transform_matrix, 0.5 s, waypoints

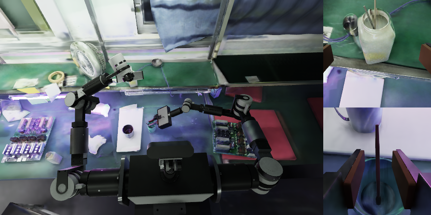R 446 99 102, -3 82 -58, 100 3 0, 24. L 593 196 439, 70 10 -70, 14 -99 0, 74. Camera -179 34 1245, 55 -1 -83, -4 -100 -1
right matrix: -0.019 0.999 -0.026 0.446 0.576 0.032 0.817 0.099 0.817 0.000 -0.576 0.102; gripper: 0.024
left matrix: 0.697 0.141 0.703 0.593 0.100 -0.990 0.100 0.196 0.710 0.001 -0.704 0.439; gripper: 0.074

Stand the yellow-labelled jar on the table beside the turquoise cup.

right matrix: -0.018 1.000 -0.025 0.449 0.576 0.031 0.817 0.057 0.817 0.000 -0.576 0.153
left matrix: 0.697 0.139 0.704 0.593 0.099 -0.990 0.098 0.196 0.710 0.001 -0.704 0.439
